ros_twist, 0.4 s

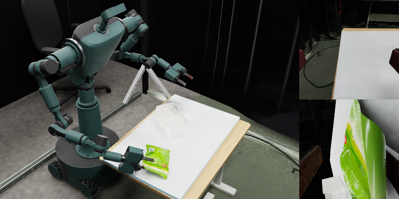R 554 -270 53, 69 61 -39, -29 -26 -92, 54. L 400 412 170, 95 -1 -32, -1 -100 1, 86. Camera 1255 -1296 1315, -46 68 -56, 83 56 0

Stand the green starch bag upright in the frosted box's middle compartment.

right_twist: {linear: {x: -0.001, y: 0.005, z: -0.002}, angular: {x: 0.00, y: 0.00, z: 0.01}}
right_gripper: {position: 0.000}
left_twist: {linear: {x: 0.000, y: 0.000, z: 0.000}, angular: {x: 0.00, y: 0.00, z: 0.00}}
left_gripper: {position: 0.086}
